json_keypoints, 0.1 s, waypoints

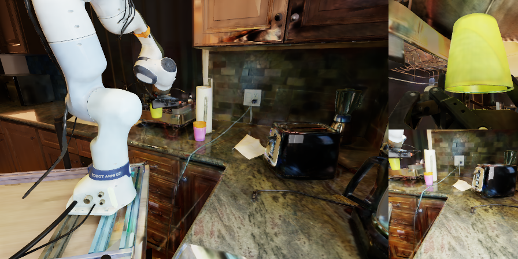R 145 479 201, -19 76 -63, -97 -25 -1, 76. Camera 173 -624 422, 16 93 -32, 99 -17 0
{"arm": {"points": [167.9, 388.1, 276.4, 191.3, 491.0, 201.6, 98.3, 466.8, 201.0]}}

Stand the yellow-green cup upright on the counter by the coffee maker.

{"arm": {"points": [273.1, 282.5, 283.4, 308.0, 374.6, 209.5, 252.3, 378.9, 209.6]}}
